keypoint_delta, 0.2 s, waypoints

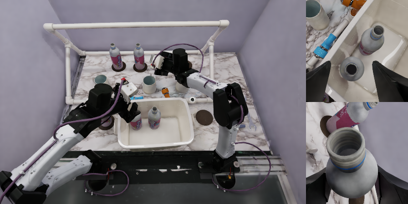R 41 673 641, -68 31 66, 27 -74 62, 64. L -84 620 332, 69 48 55, 63 -1 -78, 74. Camera 855, 0 87 49, 100 0 0

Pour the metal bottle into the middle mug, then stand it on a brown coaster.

R486504509567515556486492488 L499498500496499507500498499
